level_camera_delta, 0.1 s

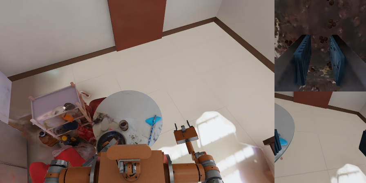R 328 1212 481, -5 35 93, 95 -29 16, 88. L -265 1432 337, -4 99 10, -68 4 -73, 20. Camera 1470, -2 83 55, 100 2 0

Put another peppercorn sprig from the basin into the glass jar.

L500502500500500500499
